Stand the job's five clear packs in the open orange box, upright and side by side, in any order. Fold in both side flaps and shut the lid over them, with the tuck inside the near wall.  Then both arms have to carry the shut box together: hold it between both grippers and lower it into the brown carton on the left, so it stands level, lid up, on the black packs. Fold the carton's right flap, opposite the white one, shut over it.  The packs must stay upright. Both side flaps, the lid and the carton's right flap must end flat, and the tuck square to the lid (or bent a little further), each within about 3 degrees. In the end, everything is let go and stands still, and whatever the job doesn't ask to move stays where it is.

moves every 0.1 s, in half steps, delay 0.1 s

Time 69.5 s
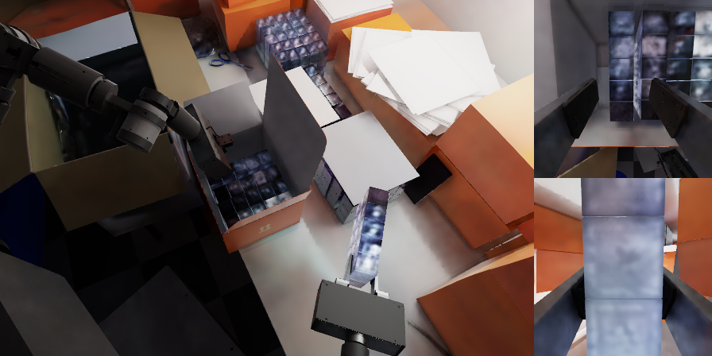C563 R549683291521538590403500523043e512697174 L474691359531594513539500408053e387600363

R394508408500440503490e514474392 L476420428500542497500e463456497
R381508413500440503490 L477428415500552497500e469466497
R371506428499440501490 L477436410500554500507
R361502441499440501490 L476444408500554500507
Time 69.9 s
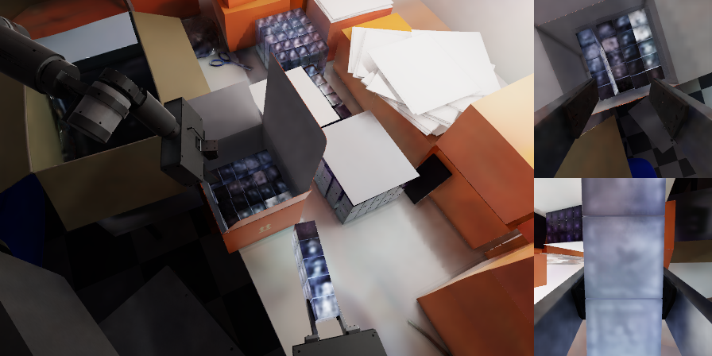C563 R524685272477538590403500476043e517692153 L468674343534594502504500400055e380593363

R357500474500444500490 L473456403500554500505
R354500502500450503490e506514557 L474466398500554500500
R369498539501466501490e499524583 L473478394500556500505
R383496570500478500490 L470488391500554500500
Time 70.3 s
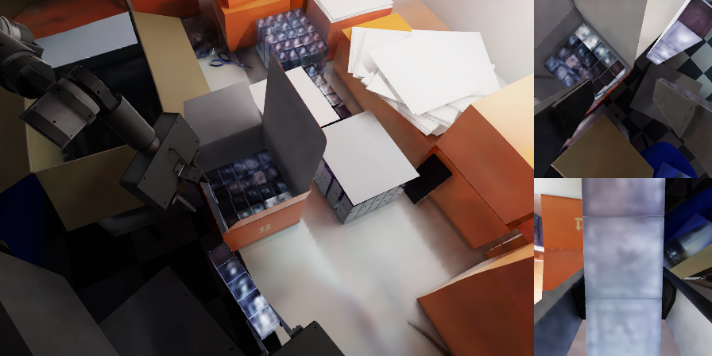C563 R494685269444538574420499440043e518692158 L463665321532594487462500407064e380591362

R386496581501482499490 L470490391500554500500
R389496584501484499490 L471490390501556501500
R437498547500490500490 L483496438500530503500
R486498511e489506517 L496502487
